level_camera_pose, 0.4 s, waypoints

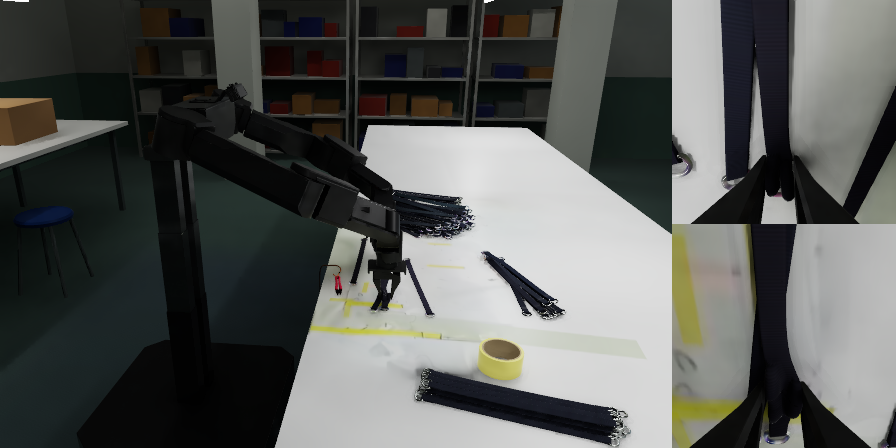R 137 676 1291, 0 100 0, 100 0 -8, 27. L 146 679 1552, 0 100 1, -100 0 8, 20. Camera 691, 0 34 94, 100 0 0
R534669573500600500600500492027 L537670638500600501400500508020

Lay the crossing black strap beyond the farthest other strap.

R536662573500600500600500491022 L538663639500600501400500507016
